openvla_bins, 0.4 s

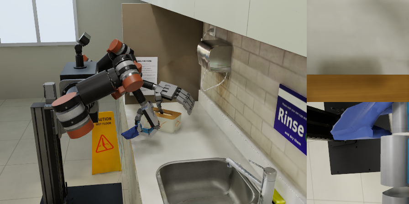R -93 147 1781, -83 51 25, -44 -85 28, 0, tips -97 -78 126, -87 -93 122, -50 -86 89, -26 -103 87. L 108 50 1974, 9 73 68, 99 -13 1, 143, tips -104 37 147, -157 205 126, -125 219 128, -95 235 127. Camera 840, 0 -94 -34

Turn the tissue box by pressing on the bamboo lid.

134 123 130 137 198 172 0 128 128 128 128 128 128 128 128 128 128 128 128 128 129 129 128 128 128 254 128 128 128 128 128 128 128 128 128 128 128 128
